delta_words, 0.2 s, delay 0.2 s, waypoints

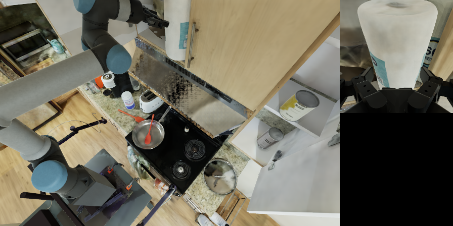R -38 337 653, 72 47 50, 57 1 -82, 82. Camera 1444, 0 85 53, 100 0 0

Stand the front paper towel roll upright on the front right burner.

R right 19 down 1 away 10 tipaway 0 open 2
